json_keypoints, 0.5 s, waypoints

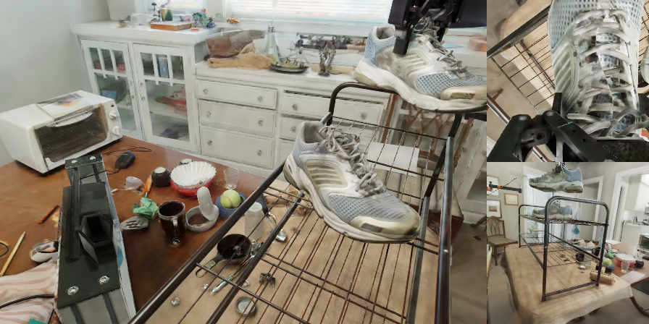R 425 -79 535, 1 0 -100, 56 83 0, 75. Camera 394 541 637, 44 -73 -52, -85 -52 1
{"arm": {"points": [423.3, -78.3, 655.2, 398.0, -118.1, 535.0, 451.5, -39.1, 535.4]}}

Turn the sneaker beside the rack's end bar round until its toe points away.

{"arm": {"points": [428.1, -79.2, 662.8, 413.1, -102.8, 542.8, 444.2, -56.2, 542.8]}}
